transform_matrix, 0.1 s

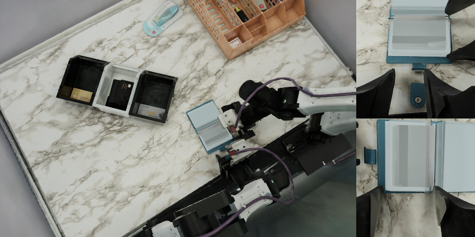R 163 -76 33, 10 73 -68, 99 -8 6, 69. L 100 -12 41, 91 -6 -42, -7 -100 -2, 39. Camera 49 195 1062, 22 -14 -97, -53 -85 0
right matrix: 0.005 0.995 0.100 0.163 0.678 -0.077 0.731 -0.076 0.735 0.064 -0.675 0.033; gripper: 0.069
left matrix: 0.418 -0.069 0.906 0.100 -0.046 -0.997 -0.055 -0.012 0.907 -0.018 -0.420 0.041; gripper: 0.039

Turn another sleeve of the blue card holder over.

right matrix: 0.001 0.995 0.098 0.162 0.677 -0.073 0.732 -0.075 0.736 0.066 -0.674 0.028; gripper: 0.070
left matrix: 0.418 -0.069 0.906 0.100 -0.046 -0.997 -0.055 -0.012 0.907 -0.019 -0.420 0.041; gripper: 0.038
